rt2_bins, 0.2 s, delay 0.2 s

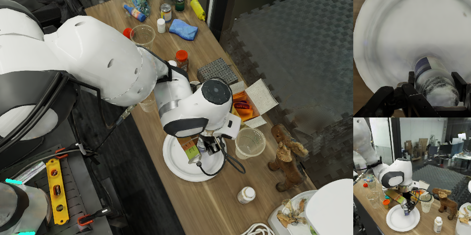R 582 -20 46, -2 -1 -100, -1 100 -1, 47. Camera 364 -270 948, 18 38 -91, 90 -43 0

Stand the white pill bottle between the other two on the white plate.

0 128 128 128 128 128 128 230
